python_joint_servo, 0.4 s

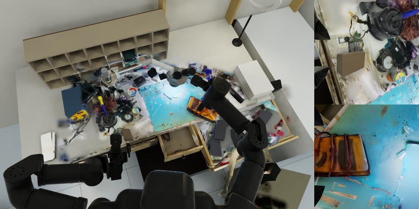R joints -84 -30 81 -71 -10 71 77, 572 -217 73, -1 14 -99, 85 -53 -8, 94. L joints -121 77 -150 -159 114 -6 75, 316 213 82, 58 4 -81, 6 -100 -1, 47. Camera 49 40 1222, 41 0 -91, 3 -100 2
right.servo_j([-1.462, -0.527, 1.416, -1.243, -0.173, 1.241, 1.346])
right.gripper.move(0.094)
left.servo_j([-2.107, 1.352, -2.622, -2.767, 1.981, -0.105, 1.306])
left.gripper.move(0.047)

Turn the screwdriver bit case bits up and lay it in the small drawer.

left.servo_j([-2.231, 1.805, -2.569, -2.745, 2.000, 0.353, 1.262])
